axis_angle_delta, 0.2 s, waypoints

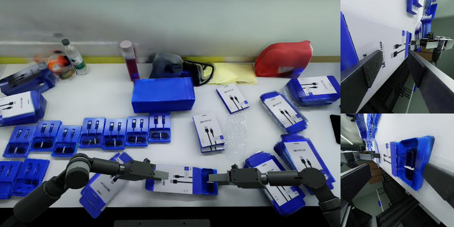R 362 -226 55, 6 85 -53, -4 -53 -85, 86. L 377 -16 55, -6 -84 -53, -4 -53 85, 41. Camera 259 -46 800, 47 0 -89, -1 -100 0

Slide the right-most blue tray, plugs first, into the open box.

right position: 0.1 0.9 -0.5; rotation: 1.00 0.05 -0.04 0.9
left position: 0.0 0.0 0.0; rotation: 0.87 -0.05 0.48 0.1; gripper: 4.0
